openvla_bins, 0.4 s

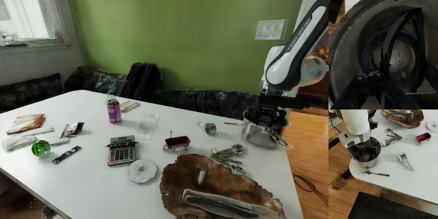R 433 83 712, 2 91 42, -93 -13 34, 60. Camera 434, -2 -90 -43

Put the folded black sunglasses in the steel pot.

128 128 128 128 128 128 75
